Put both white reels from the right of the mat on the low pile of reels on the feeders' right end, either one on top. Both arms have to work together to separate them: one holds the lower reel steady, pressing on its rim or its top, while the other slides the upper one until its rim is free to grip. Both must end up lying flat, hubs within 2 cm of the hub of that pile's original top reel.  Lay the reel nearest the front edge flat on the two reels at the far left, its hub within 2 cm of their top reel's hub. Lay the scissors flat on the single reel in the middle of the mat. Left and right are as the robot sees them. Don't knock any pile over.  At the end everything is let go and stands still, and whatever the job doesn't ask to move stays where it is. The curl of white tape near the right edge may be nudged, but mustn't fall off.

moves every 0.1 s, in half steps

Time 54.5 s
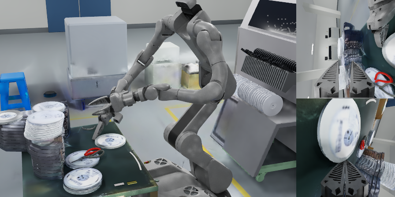C520 R422733713463556426503421439000e503648834 L425678695404529501529596499049e579639658 E500536

R528504494 L514498494
R530504493 L514496494499496502500
R530504493 L514496494
R533504492 L513498496500498504500
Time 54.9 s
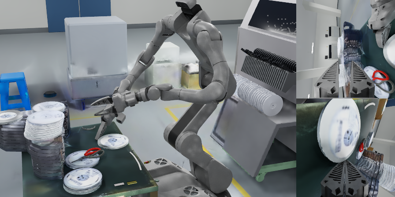C520 R426733712462556426503421439000e505648835 L427678695404529499529596500049e581639658 E500536

R534504490 L514498494
R531506491 L515500492499498502500
R533506492 L514498494499496502500
R537504489 L516496495
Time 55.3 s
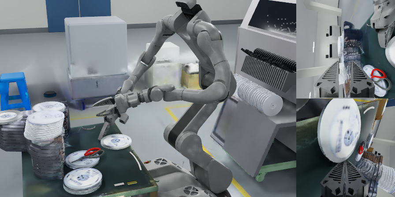C520 R431733711462556426503421439000e508649836 L431679694404527498527596501049e585639659 E500536

R534504490 L513496496
R532504489 L513496493498498504500
R534504490 L513496491
R534504490 L514498494498496504500
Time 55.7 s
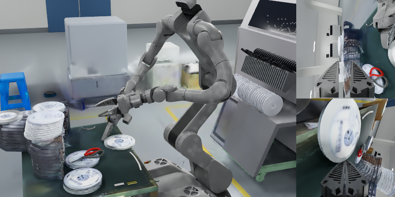C520 R436733710462556426503421439000e510649837 L433679692403526496526597501049e587639659 E500536

R524504492 L509496496
R509498496 L511496496
R499494497 L513494497501498503500
R495492497 L512496495
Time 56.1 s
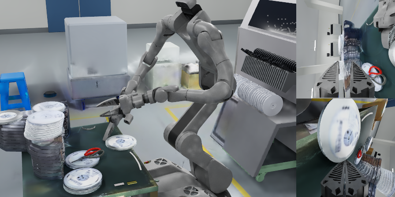C520 R437733709463556426503421439000e511649837 L436679692403525495525597502049e589639659 E500536

R495490497 L512498495498498504500
R495488497 L513496493
R496488498 L512496495
R499490497 L509492496499498502500
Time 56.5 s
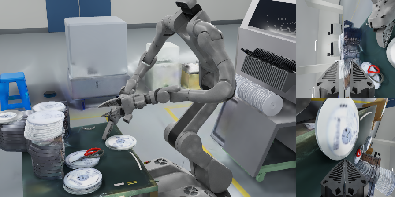C520 R436731709463556426503421439000e510649838 L438679691403524494524597502049e591638659 E500536

R499484497 L512488495
R501480498 L515484492
R503478499 L517480493
R505478498 L517478493
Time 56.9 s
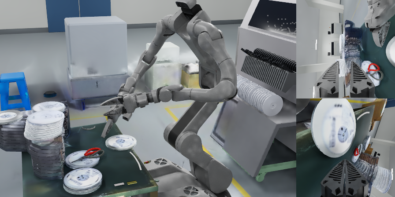C520 R436726709462556426504421439000e509648839 L441676690403523493523597502049e594637658 E500536

R503488499 L511486496
L505498498
hold
hold
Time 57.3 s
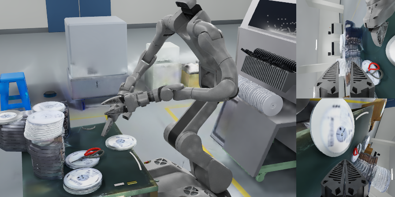C520 R436725709463556426504421439000e509648840 L442675690403523493523597501049e595636658 E500536

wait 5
L501506498e502504505
L507524495498498504500e510512516
L520552496496496507500e520520528
L537580498496496507500e531526540
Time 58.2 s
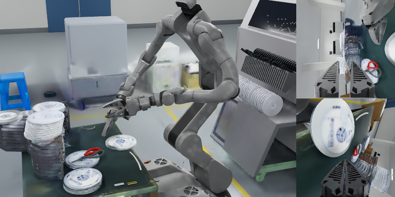C520 R436725709463556426504421439000e509648840 L445680688402519490519598501049e598638661 E500536

L559604507496498507500e542526550
L582618519496500504500e549526558
L604628534496502503500e555522565
L623628550499502502500e556520571
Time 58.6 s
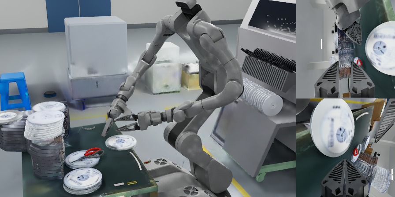C520 R436725709463556426504421439000e509648840 L458698690401513489513599498049e606642671 E500536

L636622564502502501500e555514570
L636604568504504500500e551506564
L624584564505504498500e545500554
L601562557505504498500e535498542
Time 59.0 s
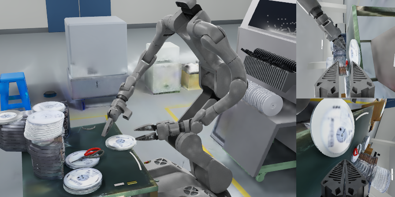C520 R436725709463556426504421439000e509648840 L484718701401512491512599499049e616644683 E500536

L565538539e522498527
L528516521e511498510
L508504511
L501500507
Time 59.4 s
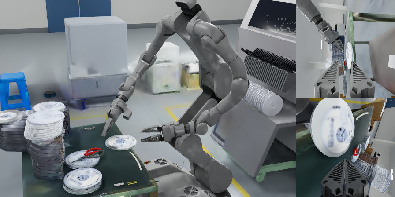C520 R436725709463556426504421439000e509648840 L492723705401512491512599501049e619644687 E500536

L501500507
L501500507
L501502507
L502500505
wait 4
R496498507 L495508502
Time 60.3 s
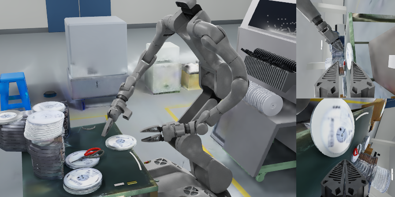C520 R436725709463556426504421439000e509647840 L492723705401512492512599501049e618644687 E500536

R492494516 L488516501
R492492521 L485518499
R495492520 L484516496
R495494520 L486518497
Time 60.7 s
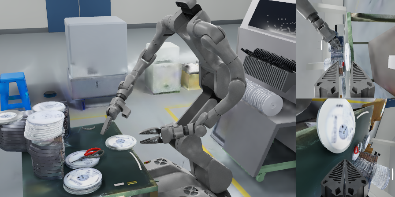C520 R434724713463556426503421439000e508646843 L490727706401512492512599500049e615646688 E500536

R493494519 L486518497
R493494519 L483516498
R492492521 L481514497
R492492521 L479510496
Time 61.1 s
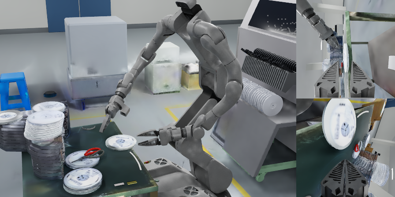C520 R432723717463556426503421439000e507644846 L487730706401512493512599500049e611648689 E500536

R493494519 L478506496
R493494519 L476504495
R493492519 L476504495
R493492519 L478504496
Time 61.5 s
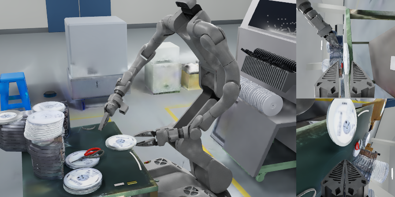C520 R430721722463556426503421439000e507641848 L483730705401512492512599500049e608650689 E500536

R495494520 L477502497
R494494521 L475502496
R492494521 L475502496
R493494519 L486498497501500498460
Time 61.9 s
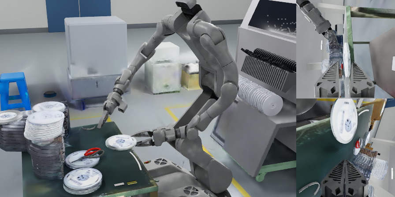C520 R428720726463556426503421439000e506639851 L479730705401512492512599501040e606651689 E500536

R493494519 L494494499501500498460
R495492520 L496490498500500500470
R495492520 L499490497500500500488
R495494520 L500488496500500500488
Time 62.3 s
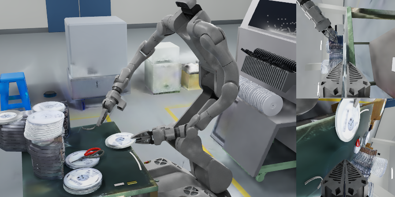C520 R426719730463556426503421439000e505637854 L478728706401513493513599501013e607650688 E500536

R493492519 L498488495500498500488
R494490517 L498484495499498502490
R496490516 L498478495
R500494509 L499484493
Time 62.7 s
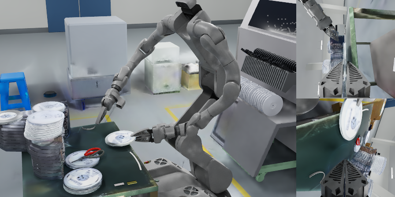C520 R424717733463556426503421438000e505634856 L478725706401512493512599501013e609649688 E500536

R500492509 L499482493498500504490
R496486512 L499478493
R496482513 L498472495499498506490
R497482514 L500472496
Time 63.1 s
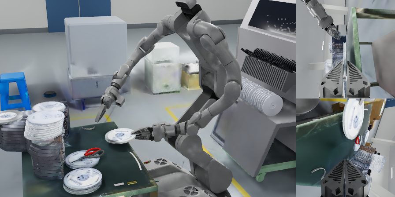C520 R423714736463556426503421439000e504632858 L478721706401509493509600501013e610648687 E500536

R501490507 L499478493
R504498502 L499486493
R505500498 L499490493499500502490
L499490493
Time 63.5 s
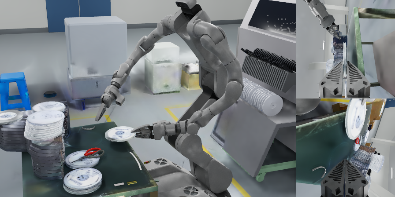C520 R423713737463556426503421438000e504630859 L478719705401509493509600501013e612648687 E500536

L498490495
L497490496
L497492496499498502490
L498494495
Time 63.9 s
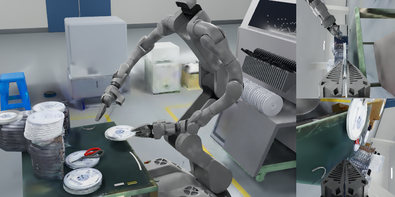C520 R424713737463556426504421439000e504630859 L478717706401508493508600501013e612647687 E500536

L498494495
L500494496
L498492495
L499492493499500502490
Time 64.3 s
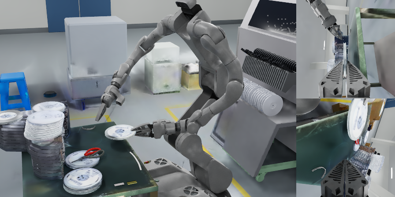C520 R424713737463556426504421439000e504630859 L478717706401507493507600501013e613647687 E500536

L499492493
L498492495
L497490496
L498492495
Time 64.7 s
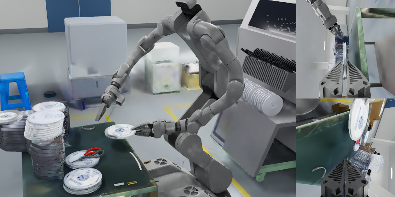C520 R424713737463556426504421439000e504630859 L478715706400507493507600501013e613647686 E500536

L498494495499498502490
L498496495
L498498495
L498500495
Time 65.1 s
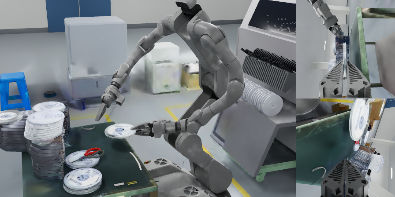C520 R424713737463556426504421439000e504630859 L478715706400506493506600501013e613647686 E500536

L498498495
L500498496
hold
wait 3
L479492494501502503490e489502495
